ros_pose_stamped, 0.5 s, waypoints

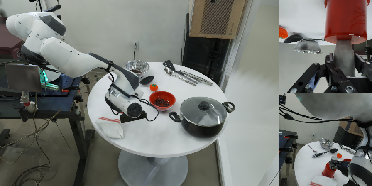R 483 -176 119, -19 86 -48, -97 -24 -5, 40. Camera 562 -1166 924, 1 79 -62, 100 -1 0
pose: {position: {x: 0.4829, y: -0.1758, z: 0.1187}, orientation: {x: -0.685, y: 0.519, z: 0.391, w: 0.330}}
gripper: {position: 0.0397}

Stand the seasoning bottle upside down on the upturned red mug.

pose: {position: {x: 0.4832, y: -0.1760, z: 0.1184}, orientation: {x: -0.690, y: 0.520, z: 0.386, w: 0.322}}
gripper: {position: 0.0650}
